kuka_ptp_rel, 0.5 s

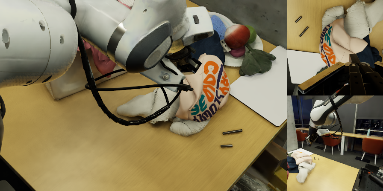R joints 16 32 -8 -93 10 146 -8, 766 123 242, 34 8 -94, -19 98 2, 0. Camera 234 -299 947, 45 46 -76, 71 -70 0

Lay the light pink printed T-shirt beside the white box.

PTP_REL {A1 -0.07, A2 -0.02, A3 0.08, A4 -0.06, A5 -0.07, A6 0.06, A7 0.03}
GRIP(0.0)
